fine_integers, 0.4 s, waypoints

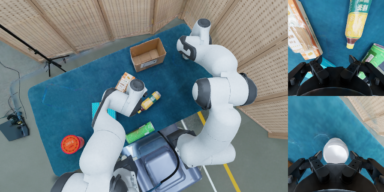R 570 -573 69, -4 -3 -100, -77 -64 5, 85. L 412 -22 111, -5 22 -97, -95 -32 -3, 85. Camera 251 -37 1101, 17 -9 -98, -45 -89 0
57007,-57302,6865,28051,-13173,-320,8498,41180,-2221,11074,-24239,17333,2491,8500

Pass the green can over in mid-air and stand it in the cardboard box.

58128,-57656,7145,28616,-13047,-65,8500,33980,-1666,11022,-22527,17996,3543,8500
